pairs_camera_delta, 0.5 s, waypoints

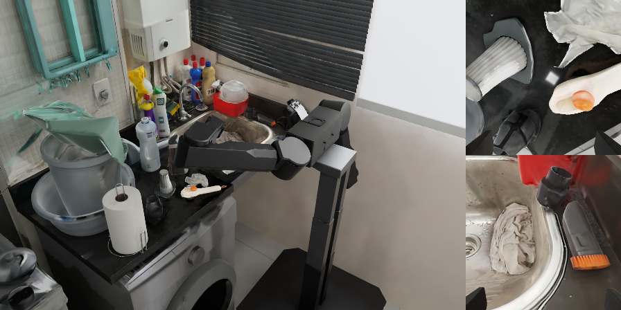R 245 -180 2050, -62 -12 77, 73 -42 53, 70. L -147 16 1652, -46 78 41, 88 47 8, 63. Camera 1097, 0 -83 -56

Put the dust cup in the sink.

R: position x=+0 y=+0 z=+0 grip=+1 | L: position x=-16 y=-71 z=+35 rotation rx=+4.8 ry=-30.0 rz=-16.8 grip=+15
